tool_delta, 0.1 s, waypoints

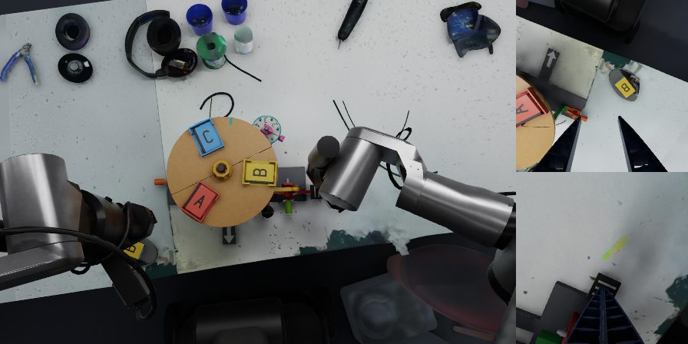R 142 827 97, -2 100 0, 53 1 -85, 0. L -222 655 -4, 4 100 -9, -86 -1 -51, 47. Camera 859, 0 99 17, 100 0 0

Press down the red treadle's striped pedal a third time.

R500503488499500500501 L501484499498501511499
